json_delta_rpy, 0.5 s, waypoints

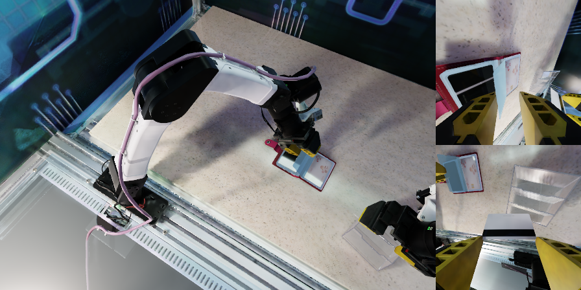R 183 -233 129, 10 29 -95, -10 -95 -30, 84. L 325 -31 52, -5 -67 -74, -3 -74 67, 34. Camera -83 -10 705, 41 25 -87, 52 -85 0

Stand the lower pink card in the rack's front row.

{"right": {"position": {"x": -4.9, "y": -18.2, "z": -1.5}, "rotation": {"roll": -6.2, "pitch": 3.2, "yaw": -9.4}, "grip": 0.86}, "left": {"position": {"x": -0.1, "y": 0.0, "z": -0.1}}}
